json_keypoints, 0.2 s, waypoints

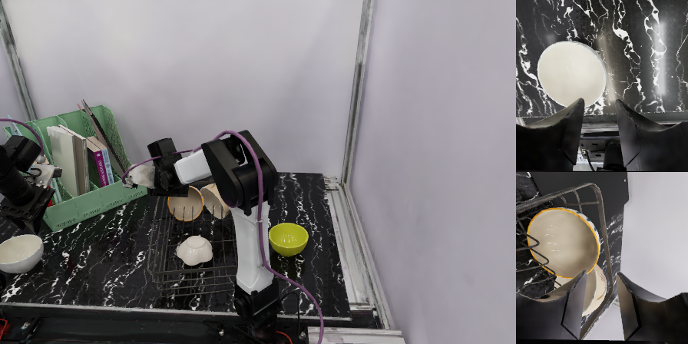R 392 -56 172, 79 30 -53, 57 -3 82, 37. L 202 293 149, 44 7 -89, -17 -97 -16, 39. Camera -547 -319 732, 87 4 -48, 4 -100 0
{"right": {"points": [297.7, -92.5, 236.4, 376.3, -55.1, 149.1, 408.5, -56.8, 195.8]}, "left": {"points": [149.3, 284.4, 256.7, 197.2, 264.4, 144.5, 207.4, 321.7, 154.2]}}

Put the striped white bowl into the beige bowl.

{"right": {"points": [298.3, -92.1, 235.6, 376.8, -55.0, 147.8, 409.5, -56.5, 195.6]}, "left": {"points": [148.6, 284.3, 256.0, 197.1, 264.5, 144.1, 207.6, 321.3, 154.0]}}
